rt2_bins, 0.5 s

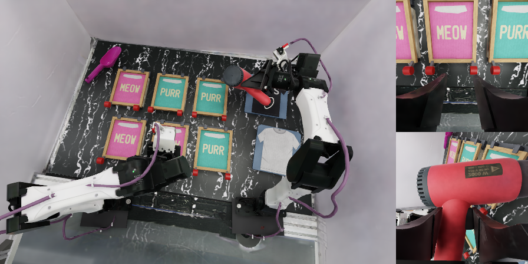R 431 -216 215, 40 84 -36, 24 -48 -84, 54. L 148 61 176, 61 -5 -79, -8 -100 0, 47. Camera 38 -43 856, 30 0 -95, 4 -100 1

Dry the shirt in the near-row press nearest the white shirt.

0 134 117 112 99 98 95 154 128 128 128 128 128 128 115
